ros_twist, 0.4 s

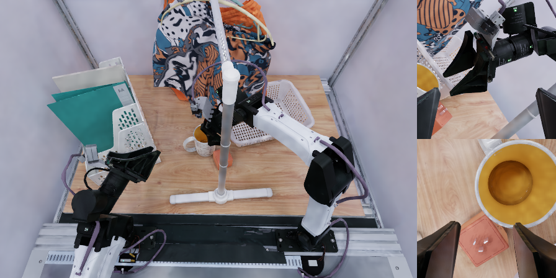R 314 16 161, 10 64 -76, 97 -22 -6, 46. L 188 189 287, 83 -48 30, -52 -45 73, 83. Camera -111 12 858, 51 2 -86, 2 -100 -1

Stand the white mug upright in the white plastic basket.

right_twist: {linear: {x: 0.015, y: 0.023, z: 0.009}, angular: {x: -0.01, y: -0.06, z: 0.06}}
right_gripper: {position: 0.045}
left_twist: {linear: {x: 0.000, y: 0.000, z: 0.000}, angular: {x: 0.00, y: 0.00, z: 0.00}}
left_gripper: {position: 0.083}
